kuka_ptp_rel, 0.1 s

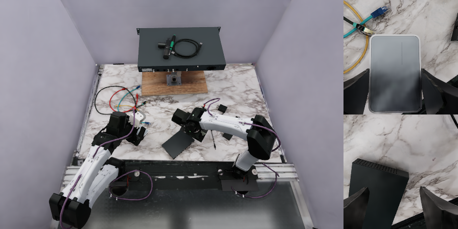R joints 57 94 67 -61 26 90, 190 -79 83, 37 -21 -91, -54 -84 -3, 72. L joints -18 39 31 -39 15 15, 184 214 109, 54 -43 -72, -62 -78 1, 70. Camera -171 38 933, 49 -1 -87, -1 -100 0

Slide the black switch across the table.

R: PTP_REL {A1 1.29, A2 -1.48, A3 -1.58, A4 1.78, A5 0.22, A6 -3.15}
L: GRIP(57.5)
